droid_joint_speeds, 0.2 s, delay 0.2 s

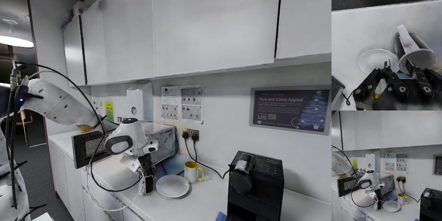R joints -4 -8 -23 -141 8 151 -26, 489 -240 99, 34 -5 -94, 15 99 0, 46. Camera -13 -704 541, 80 58 -13, 58 -81 -2

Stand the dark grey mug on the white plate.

[0.00, 0.00, 0.00, 0.01, 0.00, -0.01, 0.00, 0.47]
